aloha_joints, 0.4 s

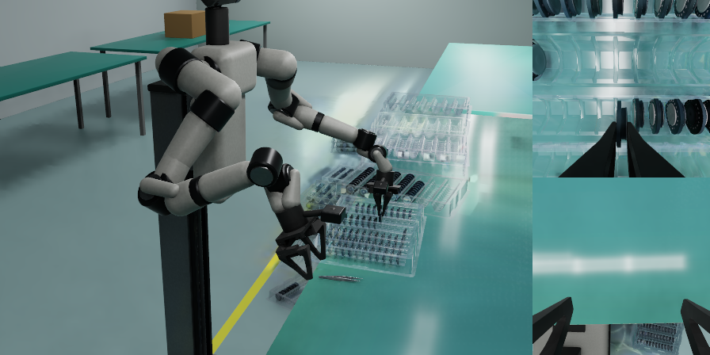R joints 21 36 33 -140 65 89 19, 411 -331 229, 46 1 -89, 1 -100 0, 89. L joints 14 54 6 -98 -26 -6 -74, 406 380 62, 2 -25 -97, -100 -7 0, 9. Torso joints 709. Base. Camera 746 -1401 830, -36 87 -34, 92 38 0
[0.237, 0.949, 0.113, -1.711, -0.460, -0.100, -1.293, 0.10, 0.365, 0.633, 0.568, -2.438, 1.126, 1.557, 0.337, 0.99, 0.709, 0.000, 0.000, 0.000]

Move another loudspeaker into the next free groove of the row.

[0.213, 0.919, 0.088, -1.660, -0.488, -0.122, -1.276, 0.03, 0.365, 0.633, 0.568, -2.438, 1.126, 1.557, 0.337, 1.00, 0.709, 0.000, 0.000, 0.000]
